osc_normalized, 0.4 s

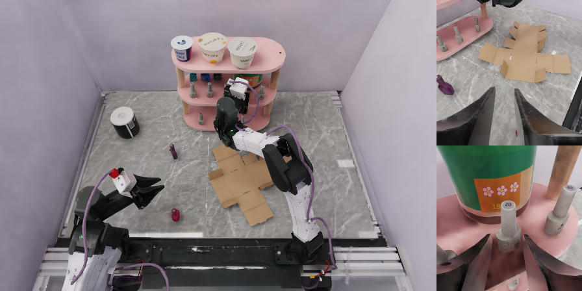R 533 -108 218, 90 -44 5, -44 -90 0, 41. L 156 165 226, 59 -81 -1, -81 -59 1, 25. Camera -187 -25 966, 54 1 -84, 1 -100 0

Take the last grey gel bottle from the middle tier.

[-0.002, -0.002, -0.001, 0.000, 0.000, 0.000, 0.09, 0.000, 0.000, 0.000, 0.000, 0.000, 0.000, 0.41]
